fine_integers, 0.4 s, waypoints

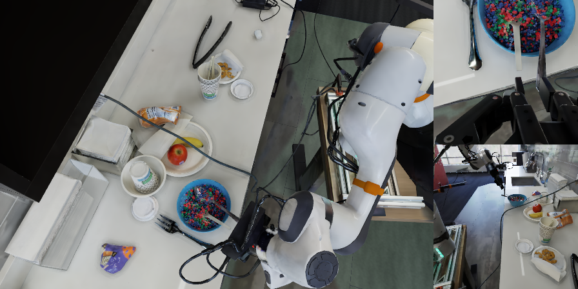R 475 417 142, 38 -34 -86, -52 -85 11, 25. Camera 530 584 1027, 3 -44 -90, -100 -4 -1
47519,41696,14158,27258,-7241,6827,2450

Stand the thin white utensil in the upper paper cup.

48402,42314,14255,27254,-6814,6733,2461
